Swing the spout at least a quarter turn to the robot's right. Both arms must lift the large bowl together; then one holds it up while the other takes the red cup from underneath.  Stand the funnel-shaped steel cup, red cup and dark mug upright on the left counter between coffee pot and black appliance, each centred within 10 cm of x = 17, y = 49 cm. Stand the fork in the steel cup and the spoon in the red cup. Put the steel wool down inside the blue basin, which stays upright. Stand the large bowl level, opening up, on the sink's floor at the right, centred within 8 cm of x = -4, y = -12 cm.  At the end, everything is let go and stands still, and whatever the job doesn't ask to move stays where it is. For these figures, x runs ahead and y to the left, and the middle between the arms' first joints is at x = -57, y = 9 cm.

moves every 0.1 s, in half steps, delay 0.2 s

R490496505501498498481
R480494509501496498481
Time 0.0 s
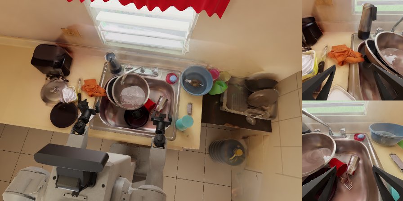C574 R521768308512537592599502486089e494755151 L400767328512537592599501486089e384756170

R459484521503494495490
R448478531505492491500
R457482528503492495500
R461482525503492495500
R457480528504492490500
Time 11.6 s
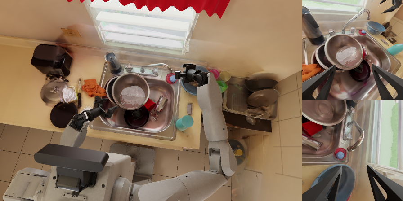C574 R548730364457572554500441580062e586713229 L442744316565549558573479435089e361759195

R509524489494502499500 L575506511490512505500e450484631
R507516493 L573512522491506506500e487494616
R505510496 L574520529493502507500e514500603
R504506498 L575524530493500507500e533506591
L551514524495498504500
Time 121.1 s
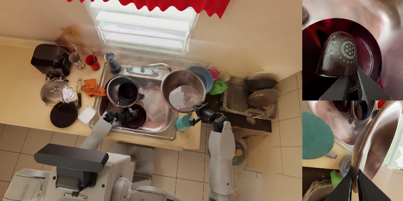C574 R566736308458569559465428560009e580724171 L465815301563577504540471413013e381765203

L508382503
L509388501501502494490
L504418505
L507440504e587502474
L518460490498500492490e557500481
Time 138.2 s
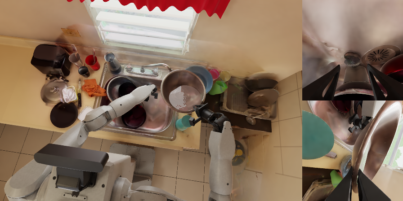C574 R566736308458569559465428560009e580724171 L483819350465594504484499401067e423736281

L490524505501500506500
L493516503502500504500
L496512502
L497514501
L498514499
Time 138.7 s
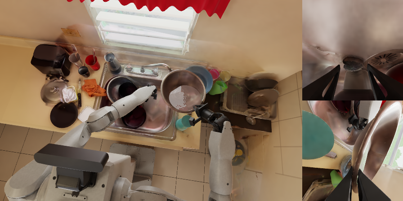C574 R566736308458569559465428560009e580724171 L481824352461592506484500401067e427735280

L498512499
L501510498
L501512498
L501512498
L501514498
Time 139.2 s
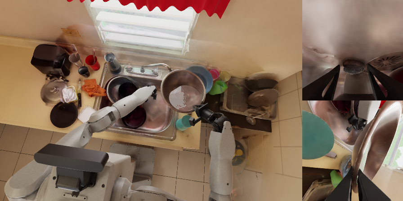C574 R566736308458569559465428560009e580724171 L480825352460592506484499401067e429734280

L501514498500502500469
L503512499503502499469
L500500500500500500480
L500500500500500500493
L493500503500498500493
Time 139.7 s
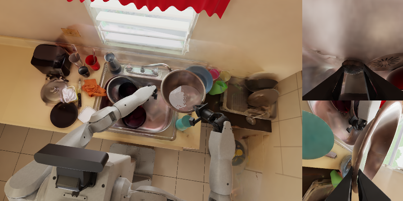C574 R566736308458569559465428560009e580724171 L482825352461592506483500401045e430734279

L490500505499498502493
L495498504
hold
hold
hold
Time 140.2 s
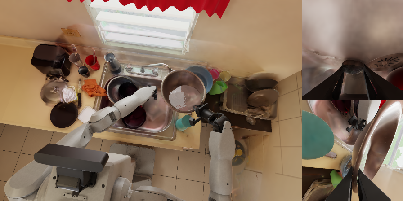C574 R566736308458569559465428560009e580724171 L481825352461592506483499401045e430734279

hold
L504492500501500498490
L510486499500500496490
L524470496498500487490
L528458496499500483490
L526444495498500477490
Re509488496 L524438491497500475490
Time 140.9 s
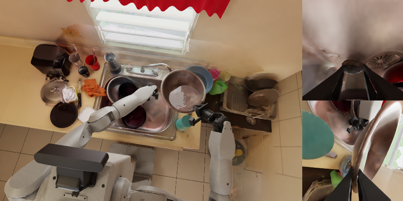C574 R566736308458569559465428560009e580724171 L485821351466594505483499402045e427735280

Re509486496 L514454492496498479490
L504452490498500477490
L500444486496500472490
L498452485496500476490
L483454489499500476490
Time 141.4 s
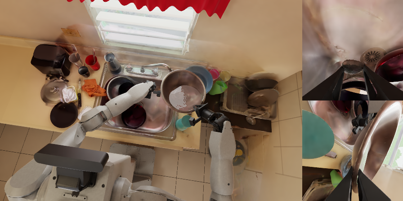C574 R566736308458570558464428560009e581722171 L491806349486599502483500402045e415738281

L477446484498502468490
Re509486496 L484462481499504476490
Re509486496 L469470486499502478490
L468460480499504471490
L481464477497504475490
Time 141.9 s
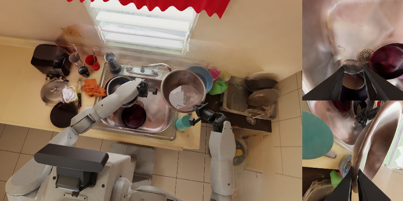C574 R566735308458569559465428560009e581722170 L489793347509600501482502402045e399744278

L469468486499502478490e456524465
L468458483499502471490
L483464478499502476490
L475470480499502478490
Re509486496 L472460480499504471490
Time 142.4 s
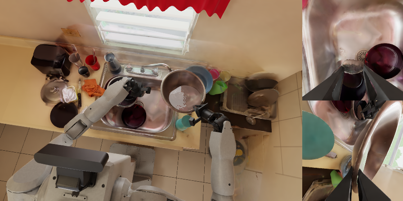C574 R566736308458569558465428560009e582721170 L484781343534594499481505402044e389749271

Re509484496 L481462481499504476490
L473468486499502478490e458508476
L475456480497502470490e456510473
L481458481496502476490
R487500499 L472464492497498482490
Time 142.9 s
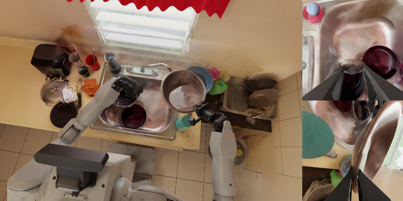C574 R566736308458570558464428560009e583719170 L479771340554584496480509402044e381753264

R475500499500504500492 L478452486494498475490
R475500499 L485452482494498475490
R457500494500508500492 L483456485493498477490e478506479
R439500493499512497492 L484448483491498473490e479506480
R437498492501510498492 L481450486493498477490
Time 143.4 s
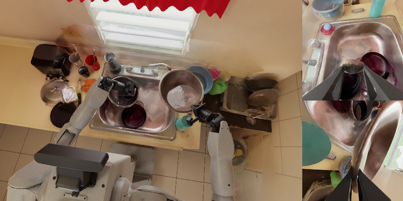C574 R562735308460570560466428561009e582720169 L474758338570571495484509402044e375755258

R434498492501508498492 L477456495494494482490
R438498494499514497492e493506496 L487456487492498479490
R427496493499516497492e496506502 L489452484491498476490
R442492495502508497492 L493466489495498485490e491504488
R447500498500508496492 L491462488493498484490e488502488
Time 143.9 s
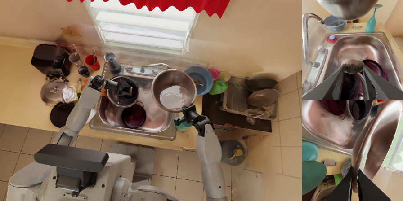C574 R547735306469571563472429565009e579723168 L469745336583555493488505401044e373756254

R442506502501514494492 L486452489492496479490
R433510501500516496492 L478444494491494476490
R430520504502514497492 L486454489492496479490
R444532510503516495492 L493460484493498481490
R454536514503518495492 L493460484493498481504e502506485
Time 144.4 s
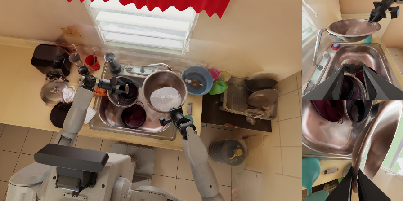C574 R531738305477572565477431569009e577726170 L465733335592539493492501400044e373758250

R457542513502514497492 L494470491494498487500e494502491
R462546516502514497492 L493484496497500493490
R465552518503516495492 L492488497499498494490
R476536516504512498492 L494490499
R480538513503508499492 L499496497499500497504
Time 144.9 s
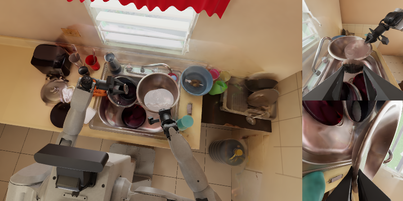C574 R519751307489573567484432572009e571734174 L464726333596528492493498400044e375759247

R486548515505510496492
R482564515502512497492 L502500497500500500490
R481546507500506500492
R490544508
R503550514505504496492 L501500498500500500504
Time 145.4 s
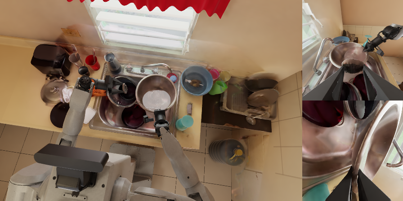C574 R513765309495573568490432573009e563741176 L463725333596526493493498400044e375759247

R504570509503504495492
R494558499e487508494 L501500498500500500490e489496503
R494554499 Le488496504
R503560502 L498500499499502502504
R509572508
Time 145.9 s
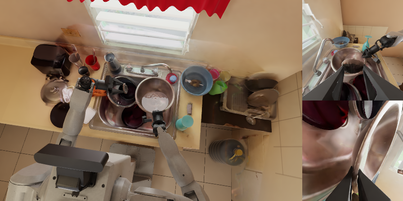C574 R512778310497573568491432572009e558745175 L463725332596526493493498400044e374759247

R502558501 L498498503500500500490
R497556498
R497562501 L499500502500500500504
R504572505
R502554501 L500500500500500500490
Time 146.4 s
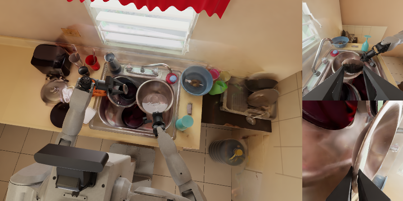C574 R513792311497572569491431572009e555746173 L463725332596526492492497400044e373759247

R499542502
R499534506 L503500499500500500504
R504536505 L500500500
R501532503 L500500500500500500490
R498520503
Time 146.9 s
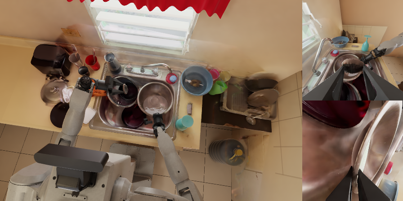C574 R514805311497573569491431572009e552749173 L463725332596526492493497400044e373759247

R500514504 L500500500500500500504
R501510506
R501512506 L500500500500500500490
R500512504
R500510504 L500500500500500500504
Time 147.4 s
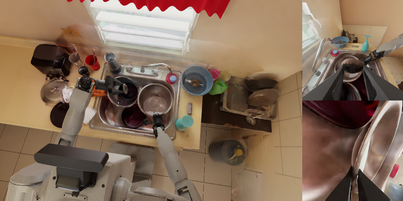C574 R513811311497573568491432572009e550750173 L463725332596526492493497400044e373759247

R500506504
R500506504 L500500500500500500490
R501504503501500498534
R500504500499500497534 L500500500500500500504
R501504498498500499527
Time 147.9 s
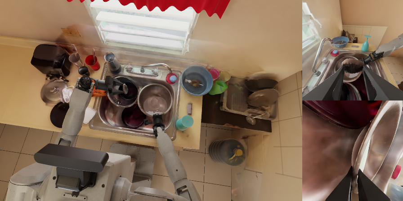C574 R513813312497572569491431572012e549750174 L463725332596526492493497400044e373759247

R500506496498500499507
R499506494 L500500500500500500490
R498508492
R499506494 L500500500500500500504
R500504496
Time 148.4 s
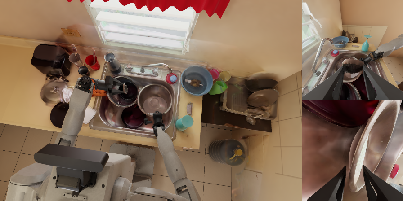C574 R514812313497571570491430571041e549751174 L463725332596526492493497400044e373759247

hold
L500500500500500500490
hold
R499490494496498500500 L500500500500500500504
R500478488493500500500
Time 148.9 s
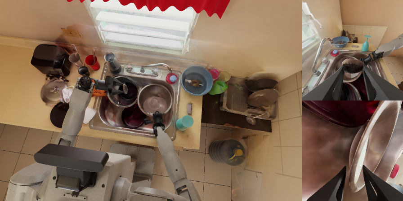C574 R514812313498571570491430571041e549750174 L463725332596526492493497400044e373759247

R499448483491496499500
R502430478490494501500
R500412481495488504540
R498404487500482507540
R489402495510472511536
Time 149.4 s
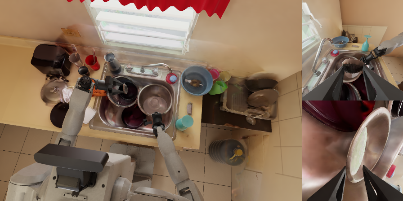C574 R512802309495576564489436576048e554747173 L463725332596526492493497400044e373759247

R486406500516468512516
R483410504518468513506
R483412504518468513500
R484410507518466513500
R484408507518466513500
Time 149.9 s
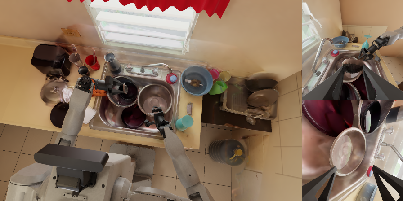C574 R509779310471567568480426565089e565739172 L463725332596526492493497400044e373759247

R479412511518468513500
R474414515519468514500
R462420524519468514500
R456426529519468514500
R447432540521468515500
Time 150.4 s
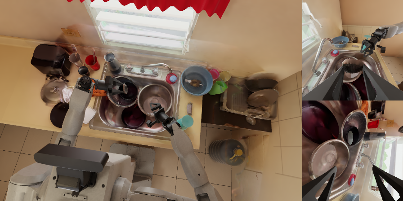C574 R502757312444551565474415545089e573733176 L463725332596526492493497400044e373759247

R439440545521468515500
R432440550521468515500
R429434550522468518500
R431432551522468518500
R433432551522470518500
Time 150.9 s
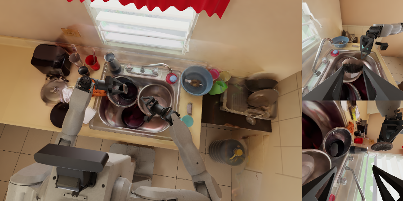C574 R488744320421534552475406523089e571737191 L463725332596526492493497400044e373759247

R439438545518472516500e483508593
R447446540518476513500e492496589
R465462530512482507500
R483470527510490504500
R492480514505496503500e509486527
